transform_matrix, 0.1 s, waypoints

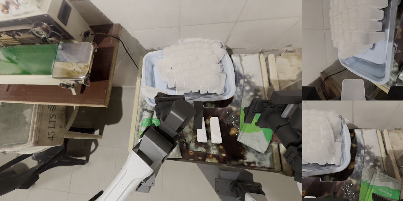R 335 -259 217, 74 -3 -67, -4 -100 1, 74. L 372 102 268, 74 -1 -67, -67 -6 -74, 37. Camera 237 40 764, 24 19 -95, 4 -98 -18
right matrix: 0.668 -0.036 0.743 0.335 -0.016 -0.999 -0.033 -0.259 0.744 0.010 -0.669 0.217; gripper: 0.074
left matrix: 0.034 -0.668 0.743 0.372 -0.998 -0.057 -0.006 0.102 0.046 -0.742 -0.669 0.268; gripper: 0.037

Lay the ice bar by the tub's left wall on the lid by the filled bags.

right matrix: 0.670 -0.036 0.741 0.334 -0.016 -0.999 -0.033 -0.259 0.742 0.010 -0.670 0.217
left matrix: -0.126 -0.694 0.709 0.317 -0.975 0.220 0.042 0.098 -0.185 -0.686 -0.704 0.257; gripper: 0.000
